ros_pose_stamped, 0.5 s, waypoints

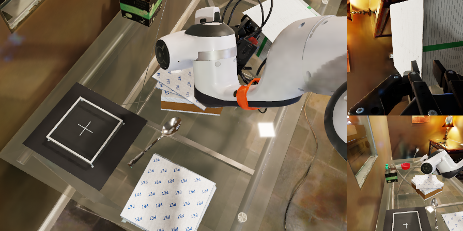R 745 -87 149, 51 -79 -34, -18 29 -94, 27. Camera 151 201 801, 45 -6 -89, -3 -100 6
pose: {position: {x: 0.7445, y: -0.0871, z: 0.1493}, orientation: {x: -0.230, y: 0.786, z: -0.550, w: 0.162}}
gripper: {position: 0.0270}

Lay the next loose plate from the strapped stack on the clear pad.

pose: {position: {x: 0.7647, y: -0.1209, z: 0.1355}, orientation: {x: -0.230, y: 0.787, z: -0.549, w: 0.162}}
gripper: {position: 0.0276}
